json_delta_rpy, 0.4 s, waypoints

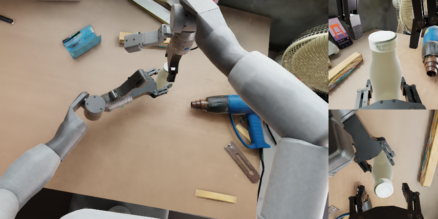R 513 -47 357, 0 0 -100, 98 21 0, 72. L 512 -48 258, 62 -77 -17, -78 -63 0, 53. Camera 154 29 1127, 28 -10 -95, 17 -97 15

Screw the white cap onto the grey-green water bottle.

{"right": {"position": {"x": -10.9, "y": -11.0, "z": 13.4}, "rotation": {"roll": 5.3, "pitch": -0.9, "yaw": -8.3}}, "left": {"position": {"x": -0.1, "y": -0.1, "z": 0.0}, "rotation": {"roll": 0.0, "pitch": 0.0, "yaw": -0.1}, "grip": 0.24}}
